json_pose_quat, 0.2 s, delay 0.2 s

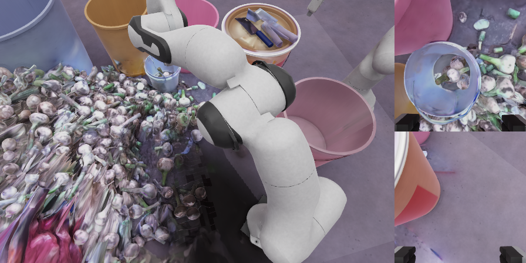R 337 -376 357, 11 -2 -99, 4 -100 3, 78. L 729 145 257, 15 4 -99, -90 43 -11, 76. Camera 189 563 900, 28 -33 -90, -77 -63 -1
{"right": {"position": [0.337, -0.376, 0.357], "rotation": [0.013, 0.998, 0.021, 0.055], "gripper": 0.078}, "left": {"position": [0.729, 0.145, 0.257], "rotation": [0.074, -0.534, 0.842, -0.021], "gripper": 0.076}}

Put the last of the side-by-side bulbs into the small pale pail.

{"done": true}
